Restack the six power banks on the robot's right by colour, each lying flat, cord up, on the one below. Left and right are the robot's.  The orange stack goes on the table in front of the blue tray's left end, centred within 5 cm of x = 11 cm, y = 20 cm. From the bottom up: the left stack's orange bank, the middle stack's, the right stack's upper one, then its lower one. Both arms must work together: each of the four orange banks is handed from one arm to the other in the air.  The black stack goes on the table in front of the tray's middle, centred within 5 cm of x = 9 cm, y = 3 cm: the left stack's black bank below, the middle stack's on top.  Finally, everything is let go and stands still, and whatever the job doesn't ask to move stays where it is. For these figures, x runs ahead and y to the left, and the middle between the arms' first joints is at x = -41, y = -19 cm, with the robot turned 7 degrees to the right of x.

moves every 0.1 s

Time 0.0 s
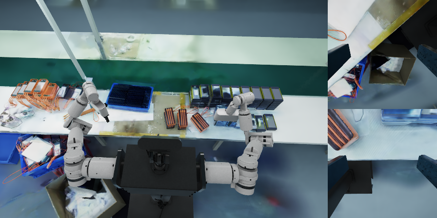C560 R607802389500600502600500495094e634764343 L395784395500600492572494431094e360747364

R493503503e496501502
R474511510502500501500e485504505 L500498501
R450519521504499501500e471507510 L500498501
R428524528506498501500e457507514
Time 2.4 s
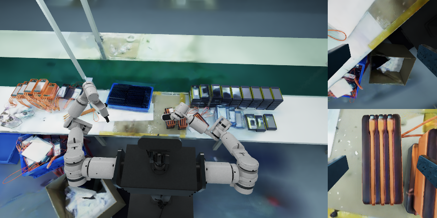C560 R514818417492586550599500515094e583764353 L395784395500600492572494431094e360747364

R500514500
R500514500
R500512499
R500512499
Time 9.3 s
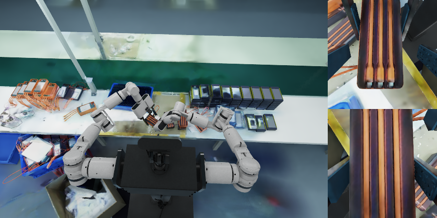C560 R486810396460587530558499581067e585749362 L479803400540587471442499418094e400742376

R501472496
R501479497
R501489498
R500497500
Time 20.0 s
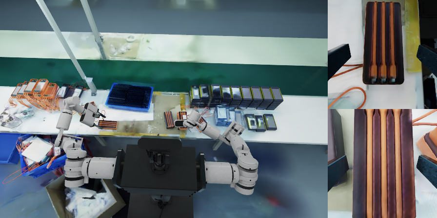C560 R540828408499586550600501501094e604771348 L381826405550587497495499400094e345763341

R500503500500501500460
R500501500500501500460
R500500500500500499460
R500500500500500500460
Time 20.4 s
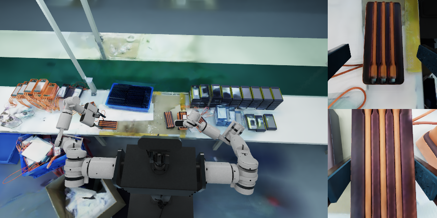C560 R540829408500586550600500500067e604771348 L381826405550587497495499400094e345763341

R501500500500500500460
R501500500500500500460
R500500500500500500460
R500487497
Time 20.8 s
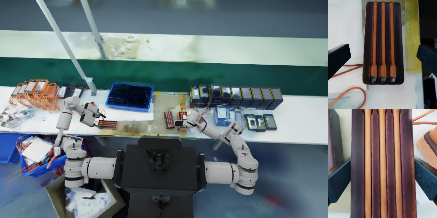C560 R540828407500587550600500500067e604770348 L381826405550587497495499400094e345763341

R500474494
R500469487
R500469481
R500483488
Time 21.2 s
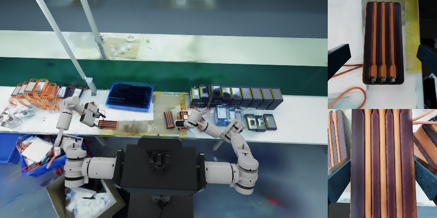C560 R540817402500587550600500500067e604767351 L381826405550587497495499400094e345763341

R499495498
Re501496503
hold
hold
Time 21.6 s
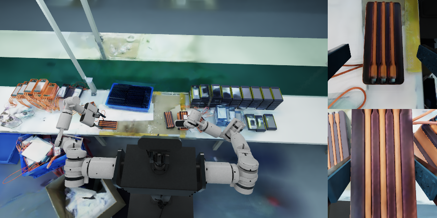C560 R540817401500587550600500500067e604766352 L381826405550587497495499400094e345763341

hold
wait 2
L509500502500501499500e503501504
L534499507499504497500e513501514
L567496512498508494500e526501528
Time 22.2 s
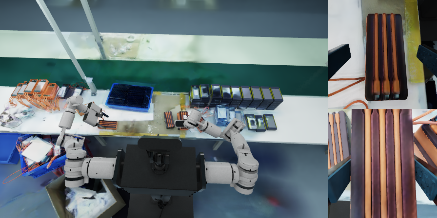C560 R540817401500587550600500500067e604766352 L391826406552585493491497400094e349763345

L594489515498512493500e539498540
L612481513498516494500e549492548
L620473508499519496500e558483551
L619466501501520499500e563475549
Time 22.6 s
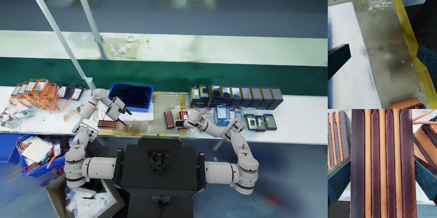C560 R540817401500587550600500500067e604766352 L438818408554581478467496406094e371759363

L610463493503520502500e564468542
L595464487504519504500e562465534
L576469485505516505500e554466524
L554476487505512505500e541471515
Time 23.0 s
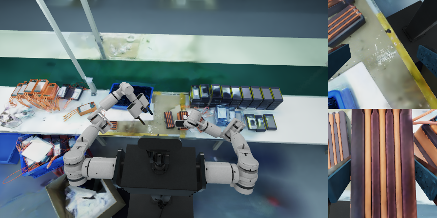C560 R540817401500587550600500500067e604766352 L474804401543585470445498417094e395746375

L531486492503507503500e524482508
L512494497e508493502
L502499499
hold
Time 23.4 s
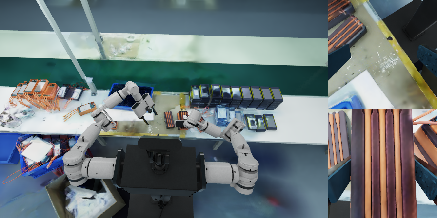C560 R540817401500587550600500500067e604766352 L479802400540587470441499419094e400742376

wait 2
R496501500500498500490e499499501
R485502499499492499490e495497503
R471503497497485499490e490493505
R457503495497479499490e486490508
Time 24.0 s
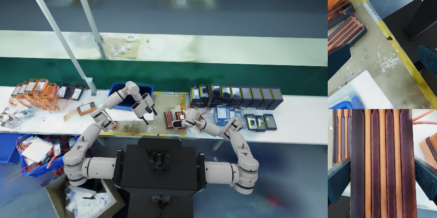C560 R534817401495588548599499512067e602765353 L479802400540587470441499419094e400742376

R448501494497474499490e482487509
R443500492498472500490e480485510
R441498491499472501490e480483510
R443495490500472502490e479482509
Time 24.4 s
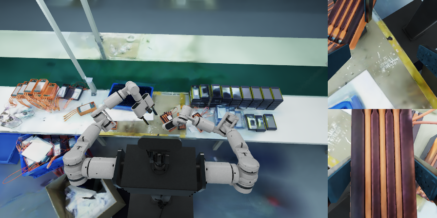C560 R507818399475589538583499556067e594758358 L479802400540587470441499419094e400742376

R446493491501474502490e480483508
R452492492501478502490e480484506
R460491494502482503490e484486505
R470492496502487503490e489489503
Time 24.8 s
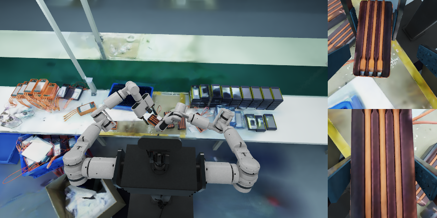C560 R489815397462587531562499578067e587752360 L479802400540587470441499419094e400742376

R483495498501493502490e493494502
R493498499e497498501
hold
hold
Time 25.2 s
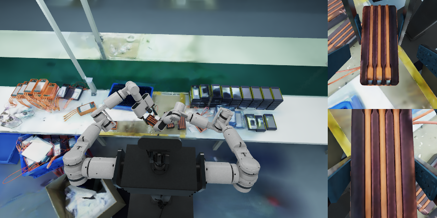C560 R486814397460587530559500581067e585750361 L479802400540587470441499419094e400742376

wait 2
R501484497
R501468494500499500490
R501469495
R501477496
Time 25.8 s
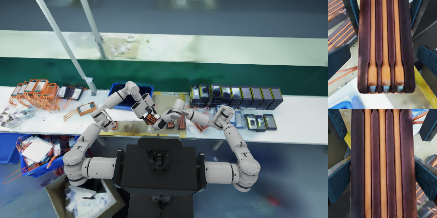C560 R486803394459587529558500582067e585746363 L479802400540587470441499419094e400742376

R501488498
R500497500
hold
hold
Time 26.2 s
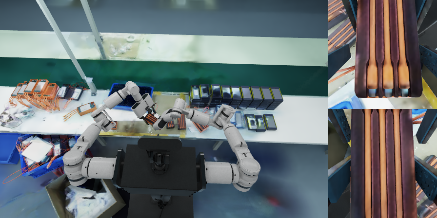C560 R486802394459587529558500582067e585744363 L479802400540587470441499419094e400742376

L500500501500500500460
L500499501500500500460
L500499500500499500460
L500500500500500500460e501505498
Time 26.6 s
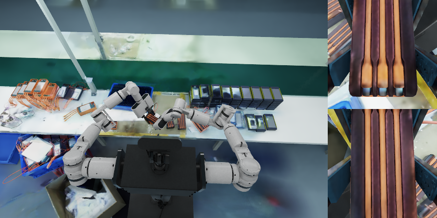C560 R486802395460587530559500581067e585744363 L479802400540587470442499419068e400742376

L500500501500500500460e502505499
L500500500500500500460
L500500500500500500460
R500500500500500499527
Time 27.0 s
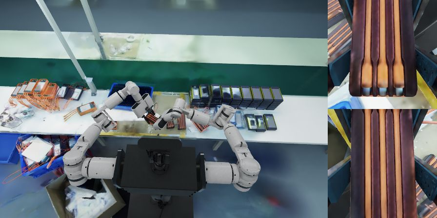C560 R486802394460587529558500581069e585744363 L479802400540587470442499419068e401743376

R500500500501500499527
R504489497500500500523
R509479495500501500509
R511475495
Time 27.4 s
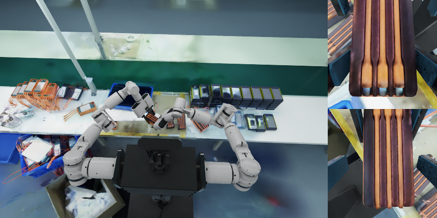C560 R487796392459586530558499582094e586741364 L479802400540587470442499419068e401743376

R511475495
R506486498
R502496500
hold
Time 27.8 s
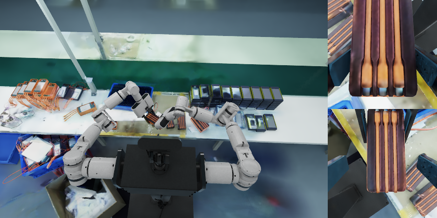C560 R489790391459586530558499581094e588738365 L479802400540587470442499419068e400743376

hold
L494503502500498499490e493504498
L477510506498495498490e479513494
L452520511495490496490e462522488
L429528513494485495490e445529479
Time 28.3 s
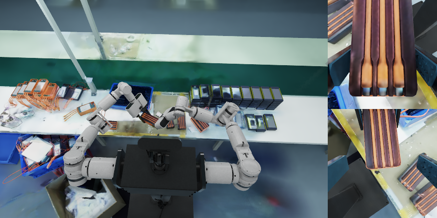C560 R489790391459586530558499581094e588738365 L465807404547584471451498413068e389749372

L409533512495482496490e434531469
L394534507497480498490e429528460
L383531501499480500490e428521452
L379525494501481503490e434511449
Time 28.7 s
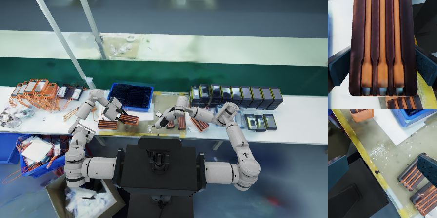C560 R489790391460586530558499581094e588738365 L420820408555582483477496403068e360759357

L385516489502483506490e442502450
L400507486502487507490e454495457
L424501487502491506490e467493467
L455499491502495504490e480494479
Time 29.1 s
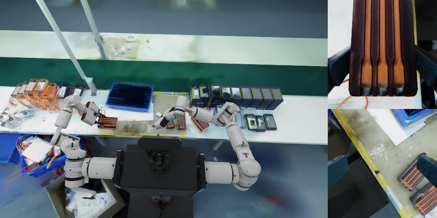C560 R489790391460586530558499581094e588738365 L383823405550587495494498400068e342758342

L484499496e492498491
L497500499
hold
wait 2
R501505504499503500500e500503499
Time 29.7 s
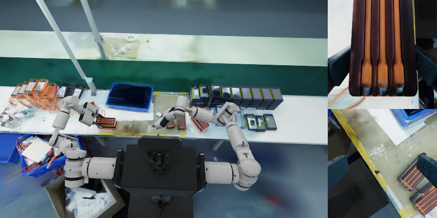C560 R489790391460586530558499581094e588738365 L380823404549587496495498400068e340758340

R506517516499512500500e499511497
R514533529498522500500e498520493
R522546537498530500500e497527490
R530552537499533500500e496531487
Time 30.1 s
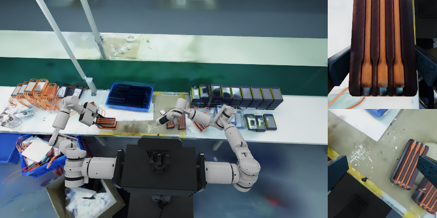C560 R498806404473587540584502554094e586747362 L380823404549587496495498400068e340758340

R534553532501532499500e496531486
R534549526502529499500e495527486
R528539517502523499500e496522488
R518524509501513499500e497513492
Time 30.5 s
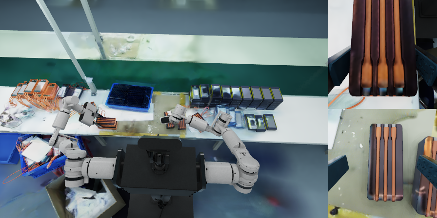C560 R511823414490586549598500519094e585757357 L380823404549587496495498400068e340758340

R506509502500504500500e500505497
hold
hold
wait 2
R500506500501500500495 L500504500
